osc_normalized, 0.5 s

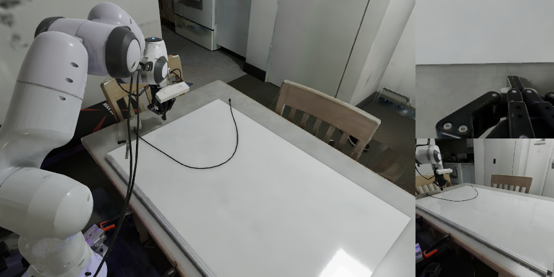R 541 441 33, 1 -1 -100, -100 0 -1, 0. Camera 54 -450 793, 48 58 -66, 77 -64 0

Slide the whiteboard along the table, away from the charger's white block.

[0.000, 0.000, -0.029, 0.002, -0.001, 0.000, 1.00]
